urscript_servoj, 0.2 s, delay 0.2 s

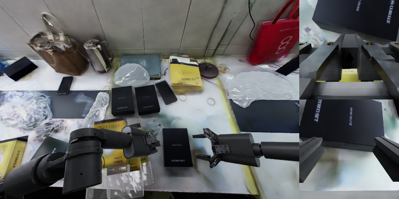R joints -71 27 56 -103 98 62 -83, 363 -287 85, 12 64 -76, 97 9 23, 69. L joints -114 -114 156 -81 -17 84 0, 366 -113 87, 10 -47 -88, -96 -28 4, 0. Camera 288 -99 635, 49 4 -87, 4 -100 -3
servoj([-1.2314, 0.4708, 0.9750, -1.8036, 1.7041, 1.0797, -1.4517]) # right
rq_move(29) # right
servoj([-1.9943, -1.9940, 2.7247, -1.4209, -0.2891, 1.4629, -0.0011]) # left
rq_move(255) # left

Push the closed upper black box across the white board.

servoj([-0.8719, 0.7642, 0.8443, -1.7627, 1.3538, 1.4427, -1.5927]) # right
rq_move(24) # right
